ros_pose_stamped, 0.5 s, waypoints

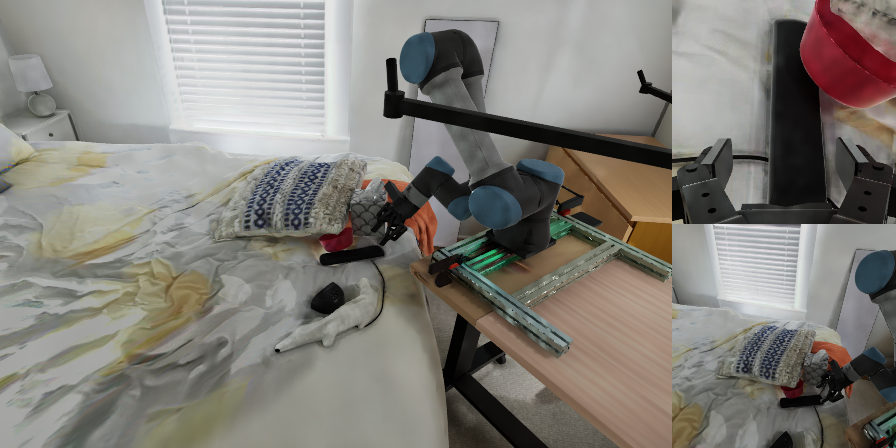R 290 289 68, 25 56 -79, 94 -32 7, 62. Camera -539 966 800, 71 -45 -54, -53 -85 0
pose: {position: {x: 0.2904, y: 0.2888, z: 0.0682}, orientation: {x: -0.763, y: -0.559, z: -0.283, w: 0.161}}
gripper: {position: 0.0622}

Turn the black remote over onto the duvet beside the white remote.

pose: {position: {x: 0.3031, y: 0.2867, z: -0.0010}, orientation: {x: -0.765, y: -0.554, z: -0.287, w: 0.162}}
gripper: {position: 0.0621}
